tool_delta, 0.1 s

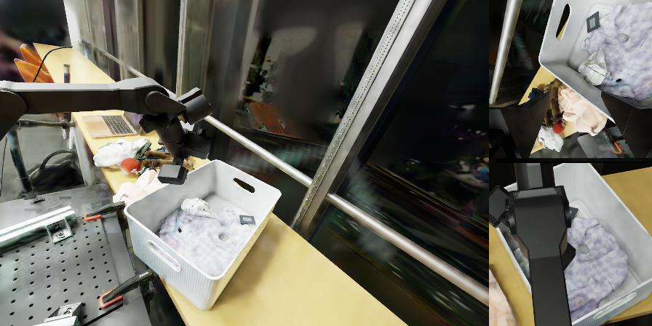R -99 320 500, 22 85 49, 0 50 -87, 80. Camera 545, 11 48 87, 98 -22 0

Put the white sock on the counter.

R518525516493501526499
